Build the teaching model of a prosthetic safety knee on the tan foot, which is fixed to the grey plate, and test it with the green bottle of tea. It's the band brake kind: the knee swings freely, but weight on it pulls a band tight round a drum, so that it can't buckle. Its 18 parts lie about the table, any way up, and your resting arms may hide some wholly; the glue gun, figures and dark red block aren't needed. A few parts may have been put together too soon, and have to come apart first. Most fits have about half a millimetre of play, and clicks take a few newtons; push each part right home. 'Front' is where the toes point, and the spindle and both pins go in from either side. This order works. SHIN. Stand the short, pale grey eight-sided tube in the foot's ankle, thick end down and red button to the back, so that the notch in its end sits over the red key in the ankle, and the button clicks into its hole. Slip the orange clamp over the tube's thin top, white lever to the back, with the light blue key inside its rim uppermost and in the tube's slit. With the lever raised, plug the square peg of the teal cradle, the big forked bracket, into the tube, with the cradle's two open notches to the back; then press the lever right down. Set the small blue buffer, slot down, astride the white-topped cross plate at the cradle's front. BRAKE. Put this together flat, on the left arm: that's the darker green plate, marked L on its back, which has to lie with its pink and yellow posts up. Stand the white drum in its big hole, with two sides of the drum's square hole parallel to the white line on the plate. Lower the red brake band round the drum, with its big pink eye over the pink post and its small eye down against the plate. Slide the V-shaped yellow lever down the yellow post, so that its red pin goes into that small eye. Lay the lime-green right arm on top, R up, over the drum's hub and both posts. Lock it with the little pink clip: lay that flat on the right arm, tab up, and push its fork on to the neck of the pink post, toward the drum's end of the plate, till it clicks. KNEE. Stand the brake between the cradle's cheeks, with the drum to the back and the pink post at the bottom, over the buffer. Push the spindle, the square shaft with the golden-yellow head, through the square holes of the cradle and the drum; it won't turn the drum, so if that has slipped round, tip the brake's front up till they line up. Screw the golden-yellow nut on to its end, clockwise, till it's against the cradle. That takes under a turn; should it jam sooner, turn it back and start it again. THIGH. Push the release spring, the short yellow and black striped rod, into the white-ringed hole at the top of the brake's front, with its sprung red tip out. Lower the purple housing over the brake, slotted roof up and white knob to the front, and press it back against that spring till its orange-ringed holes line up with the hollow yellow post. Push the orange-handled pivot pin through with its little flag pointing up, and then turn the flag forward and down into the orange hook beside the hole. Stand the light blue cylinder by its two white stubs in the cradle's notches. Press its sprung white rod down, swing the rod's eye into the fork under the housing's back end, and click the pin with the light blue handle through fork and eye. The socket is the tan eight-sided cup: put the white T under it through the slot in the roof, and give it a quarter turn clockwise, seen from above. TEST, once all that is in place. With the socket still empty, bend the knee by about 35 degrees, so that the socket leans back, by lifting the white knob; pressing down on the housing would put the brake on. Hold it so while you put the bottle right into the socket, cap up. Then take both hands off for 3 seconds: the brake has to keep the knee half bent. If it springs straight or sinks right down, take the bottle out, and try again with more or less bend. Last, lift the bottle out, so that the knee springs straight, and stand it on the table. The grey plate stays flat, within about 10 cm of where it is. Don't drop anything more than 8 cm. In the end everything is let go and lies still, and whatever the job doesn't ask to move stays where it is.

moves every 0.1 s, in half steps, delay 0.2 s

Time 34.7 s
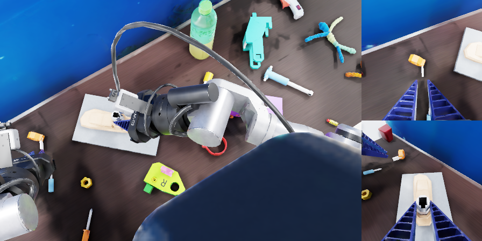C573 R461704315419558514517501599025e577656280 L414711295486576563598500521021e448658192

R505508498
R504508500
R504508500
R504508500
R504506500
R505508498
R505508498
R505508498
R505508498
R505508498
R505508498
R505508498
R505508498
R505508498
R505508498
R505508498
R505510498
R505510498
R505508498
R505508498
R505508498
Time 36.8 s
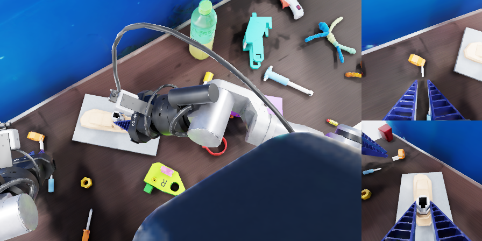C573 R461705315419557514517501599025e577656279 L414711295486576563598500521021e448658192

R505508498
R505508498
R505508498
R505508498
R503502499
R500496500
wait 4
R499496502
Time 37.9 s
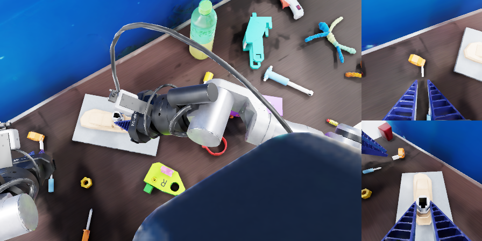C573 R461705315420558514517500599025e577656280 L414711295486576563598500521021e448658192

R500494504
R500498504
R500502504
R501506503
R501506503
R501504503
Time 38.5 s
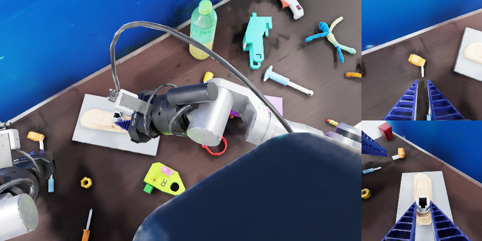C573 R461705315420558513517501599025e577656280 L414711295486576563598500521021e448658192

R501502503
R500500500
hold
hold
hold
